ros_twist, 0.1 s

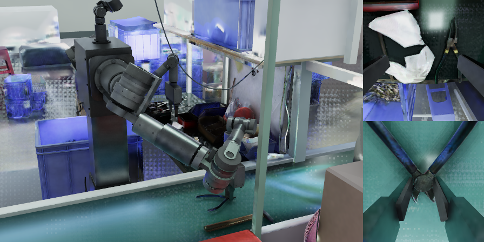R 392 -359 21, 1 -1 -100, 0 100 -1, 23. L 455 418 113, 0 1 -100, -4 -100 -1, 80. Camera -334 -1657 871, 35 87 -34, 93 -37 0

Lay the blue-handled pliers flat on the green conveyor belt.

right_twist: {linear: {x: 0.010, y: -0.004, z: -0.004}, angular: {x: 0.01, y: -0.03, z: 0.02}}
right_gripper: {position: 0.045}
left_twist: {linear: {x: 0.000, y: 0.000, z: 0.000}, angular: {x: 0.00, y: 0.00, z: 0.00}}
left_gripper: {position: 0.080}
